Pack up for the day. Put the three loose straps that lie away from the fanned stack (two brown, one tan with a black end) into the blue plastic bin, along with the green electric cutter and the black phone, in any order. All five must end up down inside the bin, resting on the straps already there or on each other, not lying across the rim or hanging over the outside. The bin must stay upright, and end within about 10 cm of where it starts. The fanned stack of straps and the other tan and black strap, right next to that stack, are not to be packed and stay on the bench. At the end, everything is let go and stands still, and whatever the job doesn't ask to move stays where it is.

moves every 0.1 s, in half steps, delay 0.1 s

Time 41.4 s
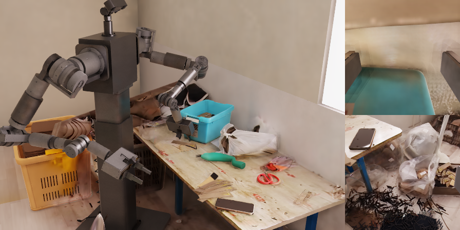C520 R473693591587537467466498406080e329666635 L518730773524587543413499549059e541619793

hold
Le503500508
hold
hold
hold
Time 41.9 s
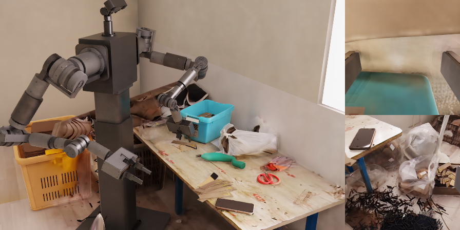C520 R473693591587537467466498406080e329666635 L518731771524587543413500550059e540620791

hold
L499500498
L497500497
L496500495
L495500493
L495500491
L494500489
L493500488e496510501
L493500488e496512501
L490502489
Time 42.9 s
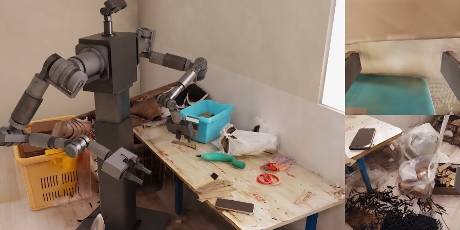C520 R473693591587537467466498406080e329666635 L517730770524587543413500550059e540621790

L492500490
L494500489
L493500488
L493500488
L494500489
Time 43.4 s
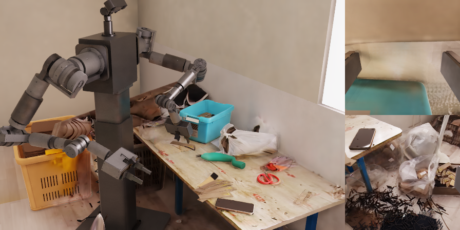C520 R473693591587537467466498406080e329666635 L516730767524587543413500550059e539622788

L494500489
L493500488
L493500488
L494500489e497508499
L492500490e496510499
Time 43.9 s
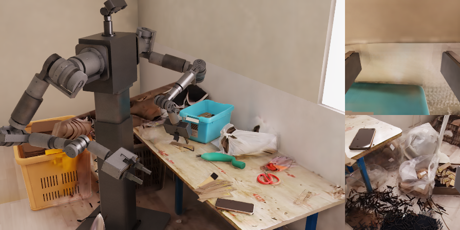C520 R473693591587537467466498406080e329666635 L514730765524587543413500550059e538623785

L490502489
L493502488
L493500488
L494500489
L494500489
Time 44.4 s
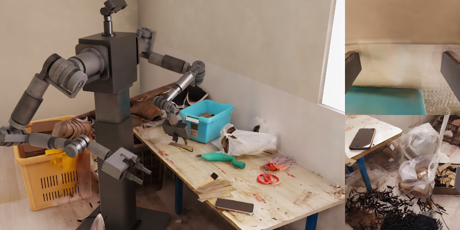C520 R473693591587537467466498406080e329666635 L513730762524587543413500550059e536624784

L493500488
L491500488
L491500488
L493500488
L493500488
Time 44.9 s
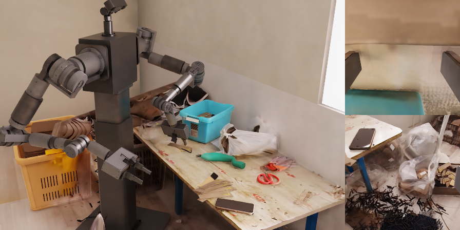C520 R473693591587537467466498406080e329666635 L511730759525587543413500550059e535625781

L494500489
L494500489
L491500488
L493502492
L497490497
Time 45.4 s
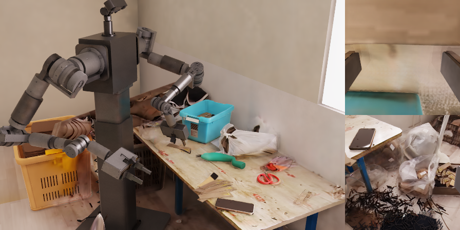C520 R473693591587537467466498406080e329666635 L510730757525587543413500550059e534625779

L500476500
L499472498
L501478497
L501490497
hold
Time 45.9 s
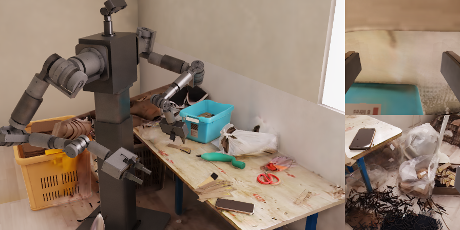C520 R473693591587537467466498406080e329666635 L509726756524587543414499550059e535623779

hold
hold
L498500501498498501500e503500508
L497502499494492500500e504500511
L497504499490484497500e506502517
L497504499488476496500e509504524
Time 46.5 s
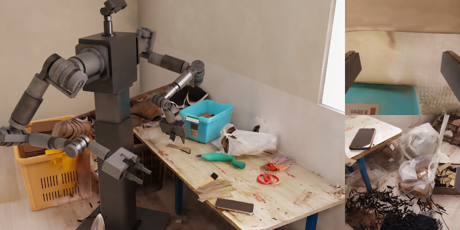C520 R473693591587537467466498406080e329666635 L509726756523588541412501547059e535622780

L495504498483470495500e511506530
L494504496482462496500e512508538
L494504496482456496500e511508543
L494504494479452495500e512508545
L494502494477450496500e512508551
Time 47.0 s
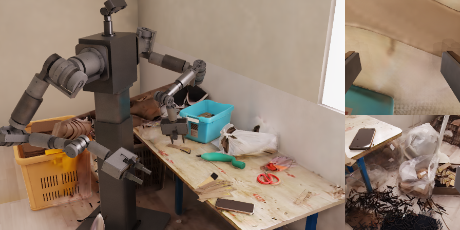C520 R473693591587537467466498406080e329666635 L508727754515593533401511513059e538624789

L497500492477448496500e511508553
L499498492478444497500e509508554
L499496492480444497500e507508555
L502494493480444499500e505508556
L499492492481446500500e505506556
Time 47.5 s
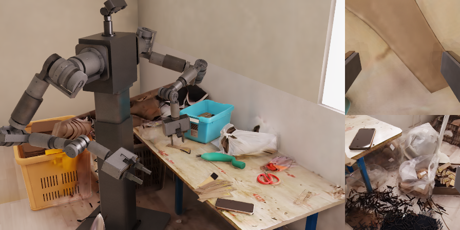C520 R473693591587537467466498406080e329666635 L507727751506598519409513461059e541625802

L504490494483448500500e504504552
L504490494484454502500e502504548
L506490494485458501500e501504544
L507492495490462502500e500504536
L505492496490470502500e500502530
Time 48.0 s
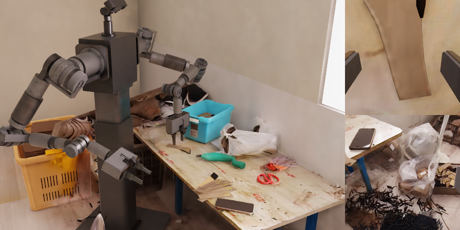C520 R473693591587537467466498406080e329666635 L507724748500600505435504424059e541626813

L503494497492480501500e500500523
L503496501496488501500e498502513
Le500502506
hold
hold
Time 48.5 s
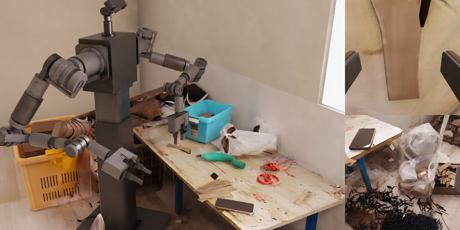C520 R473693591587537467466498406080e329666635 L508723748499600500446500416059e541627818

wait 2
L500508500
L500514500
L500516500
L500514500
L500512500e491522505
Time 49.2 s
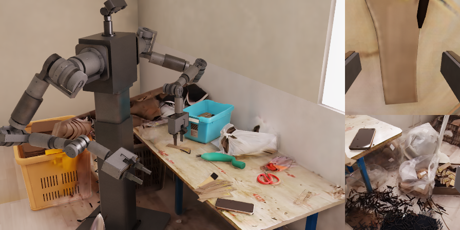C520 R473693591587537467466498406080e329666635 L508725747499600500446499416059e541628818

L500512500e489524506
L496512499
L498510501
L500508500
L501506502
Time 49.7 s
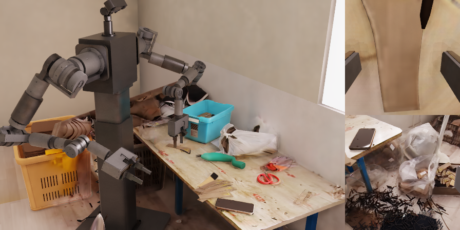C520 R473693591587537467466498406080e329666635 L508728747499600500446499416059e539632819

L500506500
L500506500e491520505
L502506499e489522506
L497506499
L498506501
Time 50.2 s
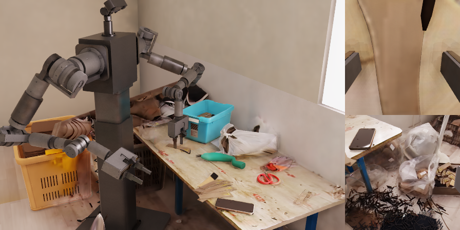C520 R473693591587537467466498406080e329666635 L508729747499600500446499416059e538635820

L500506500
L500506500
hold
L500502500e491514505
L500504500e489518506
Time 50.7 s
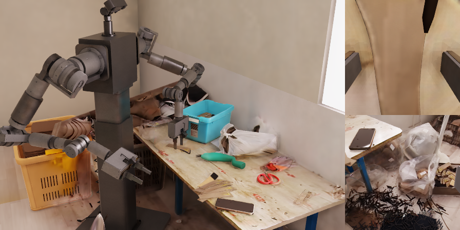C520 R473693591587537467466498406080e329666635 L508730747499600500446499416059e537636820

L498506501
L500506500
L502504499
hold
hold
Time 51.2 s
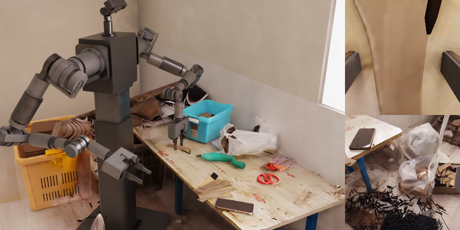C520 R473693591587537467466498406080e329666635 L508732747499600500446499416059e536638820

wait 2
L500502500
hold
L500500500500500500495
L498500501500500500495
L501502502500500500492
L500502500500500500493
L500500500500500500493e491514505
L500500500500500500494e489516506
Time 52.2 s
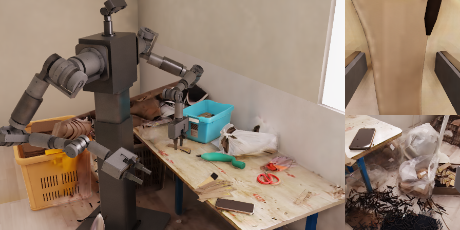C520 R473693591587537467466498406080e329666635 L508732747499600500446499416048e536638821

L498502501500500500493
L500502500500500500495
L500500500500500500494
L500500500500500500495
L500500500500500500492
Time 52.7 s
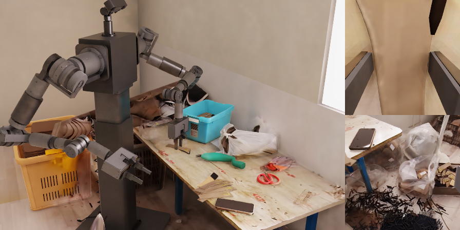C520 R473693591587537467466498406080e329666635 L508732747499600500446499416040e535640821

L500502500500500500495
L500502500500500500495
L501500502500500500506
hold
L500488500
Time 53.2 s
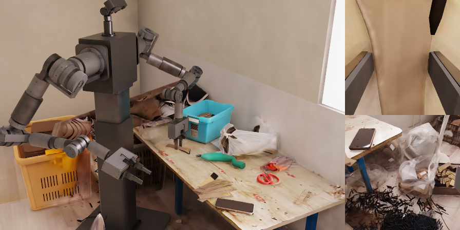C520 R473693591587537467466498406080e329666635 L508732747499600500446499416040e535640821

L500476500
L500472500e499502503
L501482497e497506503
L499496498
hold
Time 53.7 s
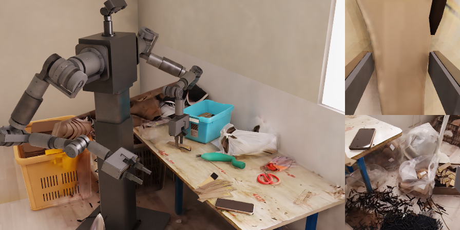C520 R473693591587537467466498406080e329666635 L509727747499600499447499415040e535639822

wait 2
L509474490500496500500e506490494
L533408469499486498500e522462479
L552334449494478496500e537430467
L549294446492478495500e541410462
L533306461492486495500e534414464
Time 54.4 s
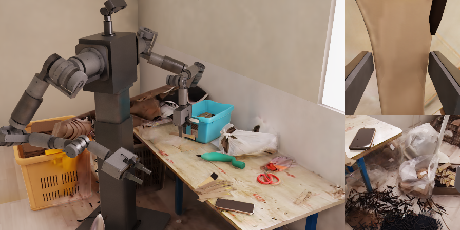C520 R473693591587537467466498406080e329666635 L515705743499600500457500410040e539632819

L516366475494494494500e521440475
L508442487e509472488
L501486496
hold
hold
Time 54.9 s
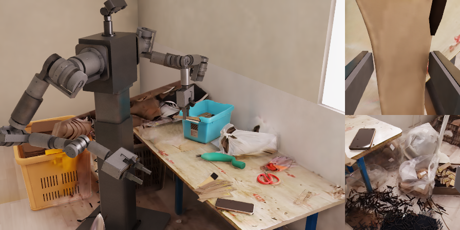C520 R473693591587537467466498406080e329666635 L518683738503600496462498408040e543620815

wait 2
L512502510501490502500e500498517
L544502539501466502500e501492555
L581502581501438502500e499484603
L607500619501416504500e490476642
L616496645499402504500e476470662
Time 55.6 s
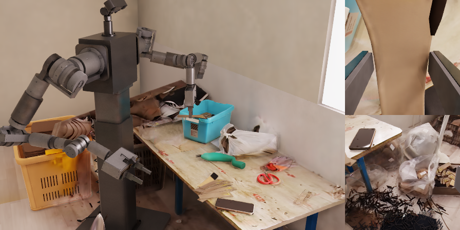C520 R473693591587537467466498406080e329666635 L528684749501600498492498400040e542618827

L610492656499398503500e461466663
L591490650500406500500e451468646
L567488627500424500500e452474613
L538490582498454501500e465482572
L517496536499482498500e484492531
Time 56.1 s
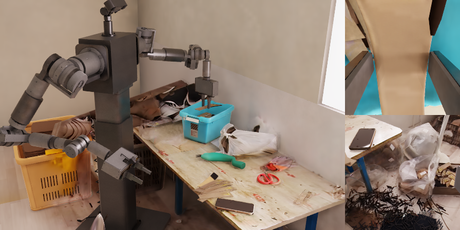C520 R473693591587537467466498406080e329666635 L550682783501600498565498424040e534612860

L506498511
hold
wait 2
L498550529499482503500e479516525
L481642588501452504500e442540568
L462664614506448506500e431540578
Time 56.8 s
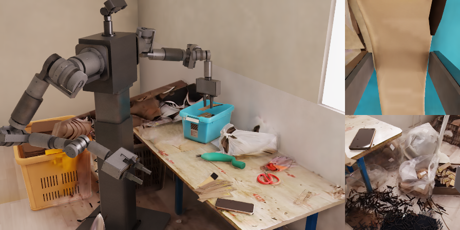C520 R473693591587537467466498406080e329666635 L552688788503600496576495436040e530612866

L465590574507474508500e460520542
L487522524503494503500
hold
hold
hold
L500500500500500500540
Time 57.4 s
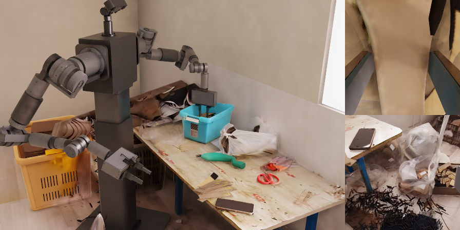C520 R473693591587537467466498406080e329666635 L547705801500600500587500450040e522617875

L500500500500500500540
L500500500500500500522
hold
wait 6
L501490480498502501500e509504488
L501462432496506501500e530516455
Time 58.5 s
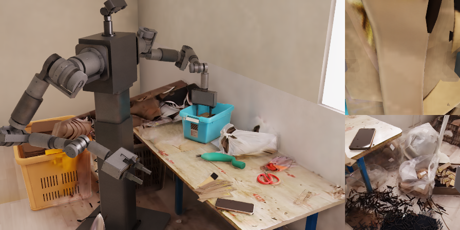C520 R473693591587537467466498406080e329666635 L547704800499600500587500450080e523617873

L494430377494510502500e555528412
L481406341491516503500e566534378
L465398338489520506500e562532365
L457408363491520505500e548526374
L465438410493514505500e528516413
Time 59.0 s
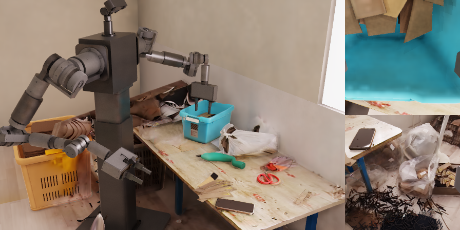C520 R473693591587537467466498406080e329666635 L542685771495600496580501441080e535623852

L483474459496506501500e510506464
L497494491
hold
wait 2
R504506494e506506500
R519526482501504504500e529522502
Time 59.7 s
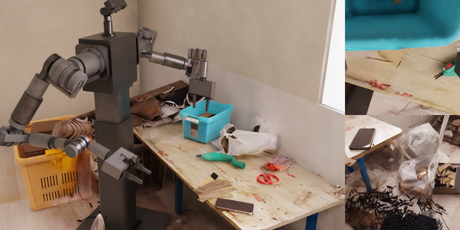C520 R473693591587537467466498406080e330667635 L539679762494600493578501437080e538625842

R539548467502508506500e561544504
R565560455505510507500e591560505
R589574451508512510500e623568504
R614574457510512509500e650568503
R638570471514508510500e671560502
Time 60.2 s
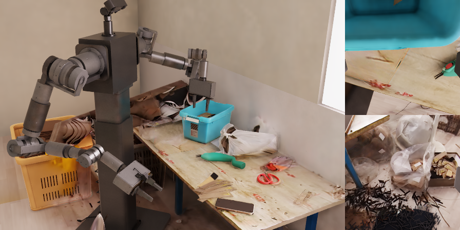C520 R487709581581545462458498409080e351678636 L539679762494600493578501437080e538625842

R658560490517504511500e687546500
R674540509515500512500e697528499
R679518531515496512500e695506498
R678496546514492510500e688488498
R667476556512490509500e672472499
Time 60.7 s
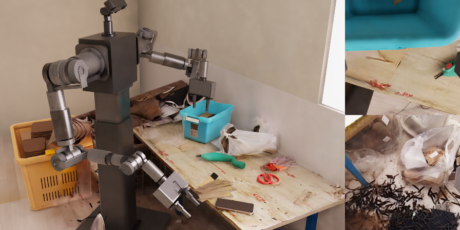C520 R526724582573561468457505410080e395687636 L539679762494600493578501437080e538625842

R648464561510490509500e651462501
R621456558507488508500e623460500
R591460546504490505500e590464501
R555472529501494502500e551478501
R522486513e520490501
